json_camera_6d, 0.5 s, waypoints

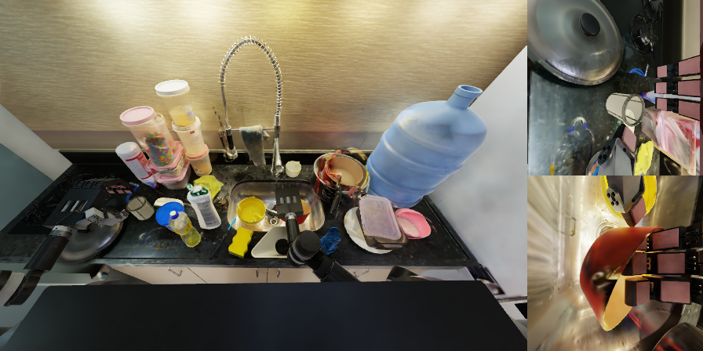R 77 159 871, -71 -6 70, 67 -34 65, 0, tips -16 93 163, -26 99 129, -25 100 89, -22 120 66. L -566 128 688, 77 -20 60, 63 39 -67, 87, tips -26 -96 160, 3 -186 191, -4 -210 167, -4 -228 136. Base. Camera 724, 0 -67 -74
{"right": {"position": [0.077, 0.159, 0.871], "rotation": [-0.205, -0.937, -0.283, 0.675, -0.344, 0.653], "gripper": 0.000, "thumb": [-0.016, 0.093, 0.163], "index": [-0.026, 0.099, 0.129], "middle": [-0.025, 0.100, 0.089], "ring": [-0.022, 0.120, 0.066]}, "left": {"position": [-0.566, 0.128, 0.688], "rotation": [0.100, -0.898, -0.428, 0.627, 0.391, -0.674], "gripper": 0.087, "thumb": [-0.026, -0.096, 0.160], "index": [0.003, -0.186, 0.191], "middle": [-0.004, -0.210, 0.167], "ring": [-0.004, -0.228, 0.136]}, "base": [0.000, 0.000, 0.000]}

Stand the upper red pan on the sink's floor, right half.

{"right": {"position": [0.093, 0.177, 0.909], "rotation": [-0.215, -0.945, -0.245, 0.699, -0.324, 0.637], "gripper": 0.000, "thumb": [-0.016, 0.093, 0.162], "index": [-0.026, 0.099, 0.129], "middle": [-0.024, 0.100, 0.089], "ring": [-0.022, 0.119, 0.066]}, "left": {"position": [-0.566, 0.128, 0.688], "rotation": [0.100, -0.898, -0.428, 0.627, 0.391, -0.674], "gripper": 0.087, "thumb": [-0.026, -0.096, 0.160], "index": [0.003, -0.187, 0.192], "middle": [-0.003, -0.211, 0.167], "ring": [-0.004, -0.228, 0.136]}, "base": [0.000, 0.000, 0.000]}
